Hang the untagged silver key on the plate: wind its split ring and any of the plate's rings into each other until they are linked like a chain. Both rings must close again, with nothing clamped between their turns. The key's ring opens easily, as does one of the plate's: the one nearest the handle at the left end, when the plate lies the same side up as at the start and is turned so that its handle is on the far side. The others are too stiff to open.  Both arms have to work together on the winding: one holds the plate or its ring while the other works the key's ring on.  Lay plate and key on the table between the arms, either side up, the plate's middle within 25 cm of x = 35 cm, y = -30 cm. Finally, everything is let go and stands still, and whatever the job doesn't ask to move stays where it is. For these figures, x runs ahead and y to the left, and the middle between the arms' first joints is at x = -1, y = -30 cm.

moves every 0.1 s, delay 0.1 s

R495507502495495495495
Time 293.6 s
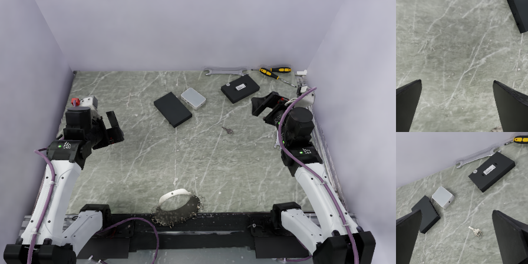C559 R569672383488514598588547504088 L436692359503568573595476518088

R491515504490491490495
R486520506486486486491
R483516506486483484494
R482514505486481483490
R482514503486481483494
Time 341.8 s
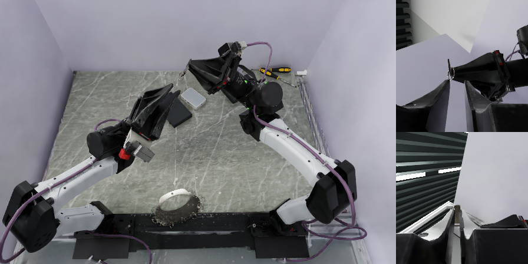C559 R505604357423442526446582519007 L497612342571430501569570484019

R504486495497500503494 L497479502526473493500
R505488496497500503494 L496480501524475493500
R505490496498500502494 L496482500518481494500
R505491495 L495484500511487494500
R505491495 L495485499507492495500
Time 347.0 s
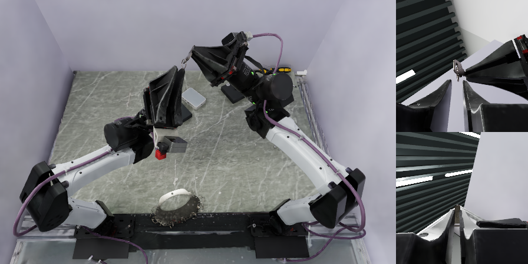C559 R506591354424441528443580516007 L500598341558418496579555527015

R499502501 L503495501
R499502501 L504497502
R499502501 L504498502
R499502501 L504500503
R499502501 L504500503
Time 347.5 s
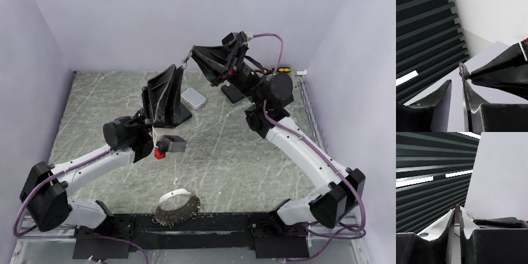C559 R507591354425441528443580517007 L500596341557418495580553528015

R499502501 L505500503
R499502501 L505500503
R499502500 L505501503
R499502501 L505503503
R499502501 L505504503
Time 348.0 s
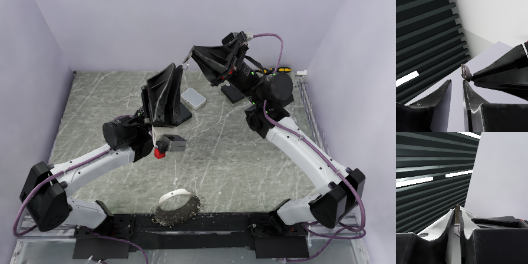C559 R507591354425441528443580517007 L500595341556418495580553528015

R499502501 L504504503
R499502500 L503503502
L502502502
L502502501
hold
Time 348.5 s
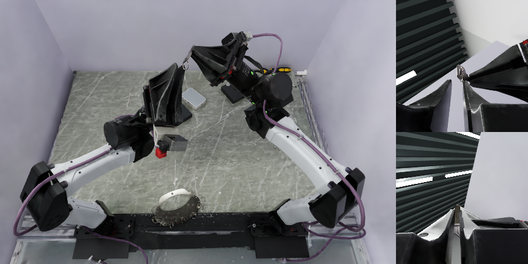C559 R506592354425441528443580516007 L501596341557418495579554527015

hold
hold
hold
hold
hold
hold
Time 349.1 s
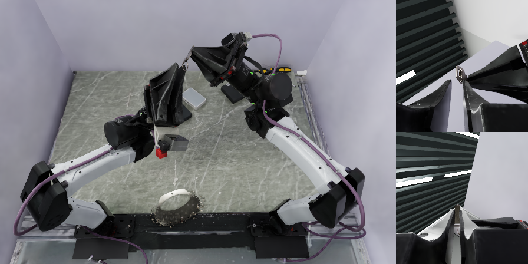C559 R506592354424441528443581516007 L501596341558418496579554527015

hold
L500501500502499500500
L500501500503498501500
L501501500505497501500
L501501499506497502500
L500500497508496502500
L500499495509496502500
L499497493510497502500
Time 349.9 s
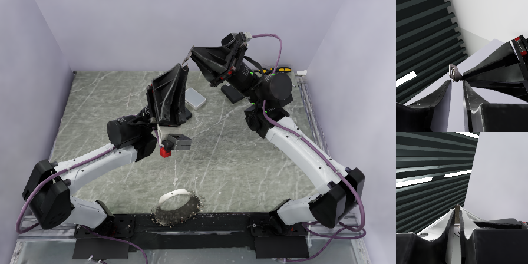C559 R506592354424441528443581516007 L502597342559419496578555530015

L499497493511497502500
L497496493510498501500
L497496494508498501500
L497496494506499500500
L496495494506500500500
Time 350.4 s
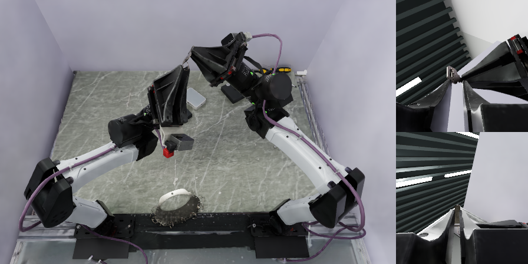C559 R506592354424441528443581516007 L503598342560421494576555535015

L496495494505500500500
L496496495504500500500
L497497496
L498498497
L498498498
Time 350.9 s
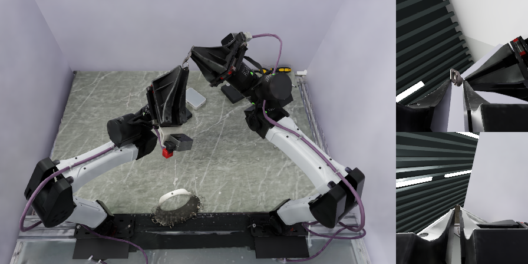C559 R506592354424441528443581516007 L503597341561421491576554537015

L498498499
L498498500
L498498500
L499499500
L499499499
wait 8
L501501502
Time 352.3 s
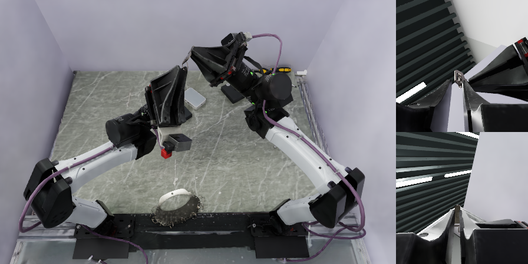C559 R506592354424441528443581516007 L502597340560421490576553538015

L501501502
L501501502
L500501502500500500495
L500501502500500500495
L500501501500500500493
L501501502500500500495
L501501502500500500495
L501501502
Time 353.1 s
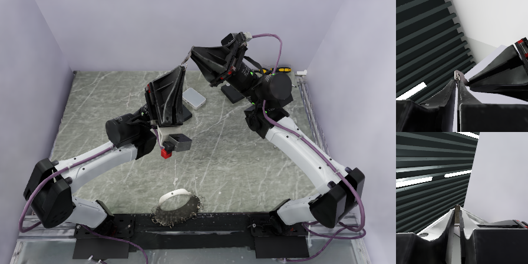C559 R506592354424441528443581516007 L502597340560421490576553538004

L501501501
L501501501
L501501501500500500505
L501501501
L501501501
L501501501
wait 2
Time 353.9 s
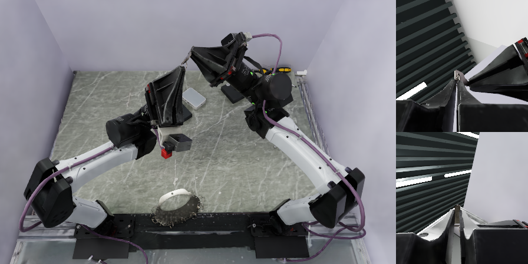C559 R506592354424441528443581516007 L502597340560421489576552538004

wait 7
L501500501500500501490
hold
hold
hold
hold
R500500500500500500514
R500500500500500500508
R500500500500500500507
hold
hold
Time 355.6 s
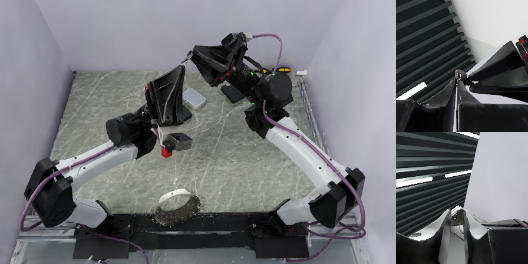C559 R506592354424441528443581516015 L502597341560421490576553539003

hold
L500500498
R504504499 L499500498
R508506497 L499500498
R509507497
R509505496
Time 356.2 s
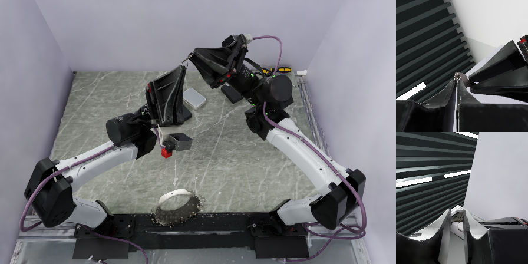C559 R507593353424441528444581516015 L502597341561421489576553539003

R509504498
R510506500
R510507501
R510507501
R509506500
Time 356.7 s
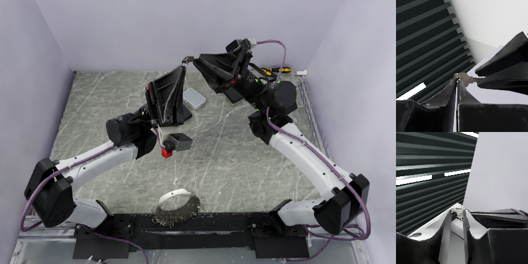C559 R509595351424441528443581517015 L502597341561421489575553539003

R507504501
R505503502
R503502503
R502502504
R502502504
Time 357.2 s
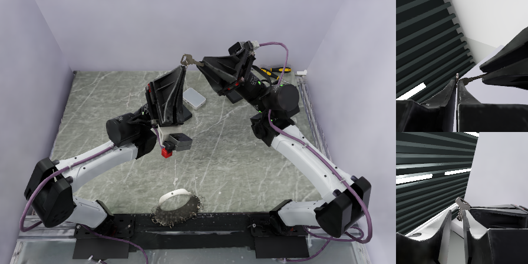C559 R511596351424441527443580517015 L502597341561421489575553539003

R502502504
R502502504
R501502503
R500502502
hold
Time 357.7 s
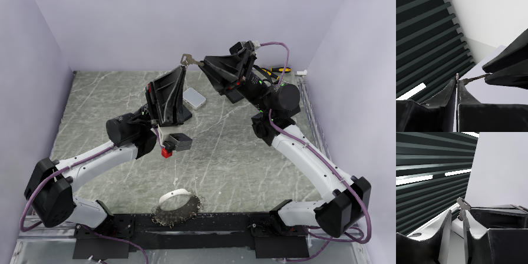C559 R512596351424441528443580517015 L502597341561421489575553539003

hold
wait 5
R504510499
R508520498
R514531495
R520532489
